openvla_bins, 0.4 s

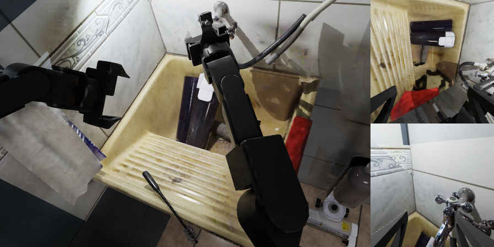R 40 -251 705, -26 -77 59, 94 -33 -1, 62. L -158 -64 638, 44 2 90, 22 -97 -9, 99. Camera 986, -21 -56 -80

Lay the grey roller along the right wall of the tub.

135 159 113 122 131 131 142 128 128 128 128 128 128 252
